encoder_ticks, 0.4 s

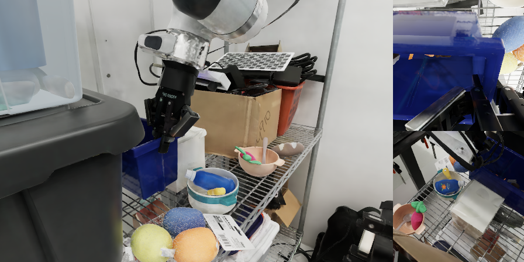R joints -30 47 38 -92 -7 134 -91, 704 81 181, 4 36 -93, -100 -5 -6, 17. Camera 350 344 380, 65 -67 -36, -73 -69 -1
1707,2587,2476,1002,1964,3573,1010,17

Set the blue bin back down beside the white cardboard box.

1736,2660,2456,1039,1948,3617,1007,0
